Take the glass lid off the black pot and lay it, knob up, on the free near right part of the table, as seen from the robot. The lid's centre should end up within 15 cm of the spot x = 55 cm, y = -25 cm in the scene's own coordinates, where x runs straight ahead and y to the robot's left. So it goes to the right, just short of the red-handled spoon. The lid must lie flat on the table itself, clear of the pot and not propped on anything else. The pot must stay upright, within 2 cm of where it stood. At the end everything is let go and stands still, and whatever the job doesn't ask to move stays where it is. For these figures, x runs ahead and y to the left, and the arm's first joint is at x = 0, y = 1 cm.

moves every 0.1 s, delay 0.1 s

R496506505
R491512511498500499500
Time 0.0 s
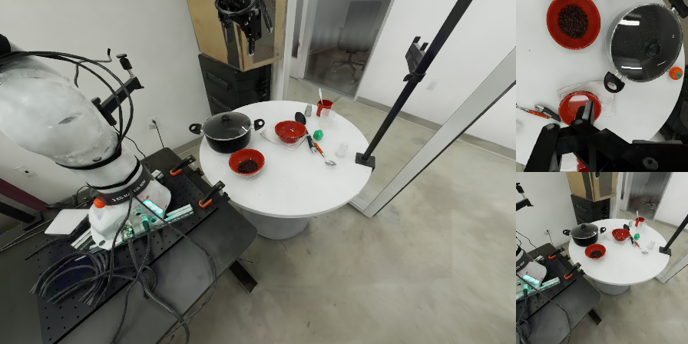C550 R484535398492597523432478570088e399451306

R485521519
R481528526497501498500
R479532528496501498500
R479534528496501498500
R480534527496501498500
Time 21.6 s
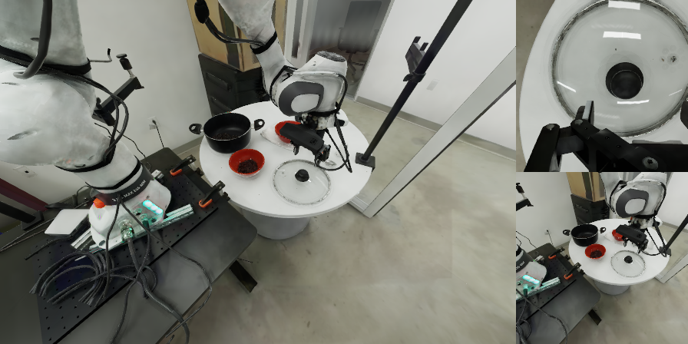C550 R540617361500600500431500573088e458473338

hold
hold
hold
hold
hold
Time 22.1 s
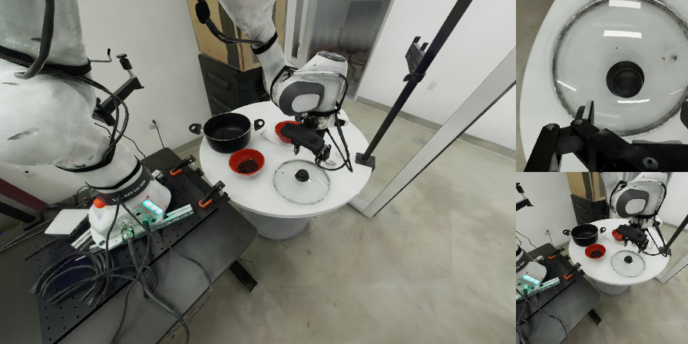C550 R541617361500600500431500573088e458473338

hold
hold
hold
hold
hold
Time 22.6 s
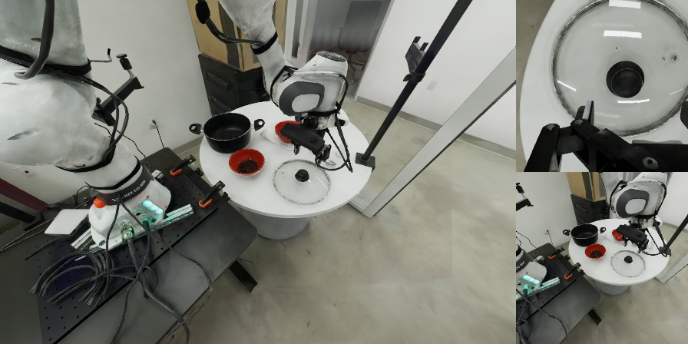C550 R541617361500600500431500573088e458473338

done
